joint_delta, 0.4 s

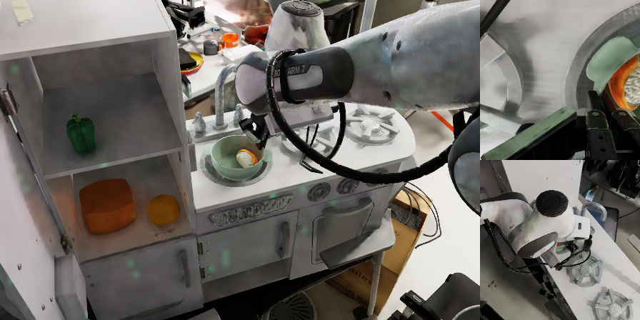R joints 7 45 -17 -81 19 135 -6, 778 -69 121, 22 3 -98, 17 98 7, 4. Camera 213 417 737, 59 -45 -67, -60 -80 0

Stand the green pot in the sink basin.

R493519506517501501496496
